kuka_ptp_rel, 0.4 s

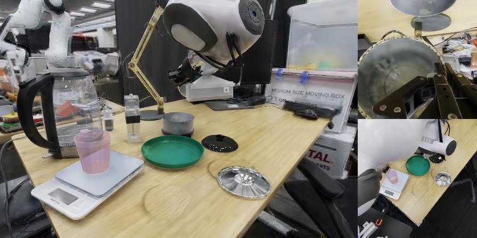R joints -52 41 32 -98 58 128 -123, 713 -137 195, 53 71 -47, -80 60 0, 9. Camera 142 -441 290, 84 44 -32, 47 -88 3

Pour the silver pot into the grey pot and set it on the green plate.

PTP_REL {A1 6.17, A2 -5.72, A3 -3.73, A4 -3.15, A5 -2.80, A6 13.82, A7 14.89}
GRIP(0.0)
